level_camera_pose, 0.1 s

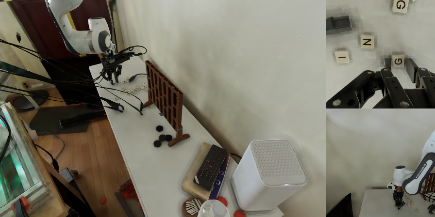R -309 553 819, 0 100 0, -69 0 -73, 31. Camera 568, -2 69 72, 100 3 0
R423638455500600500431500427031

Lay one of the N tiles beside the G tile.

R424634455500600499431500427031
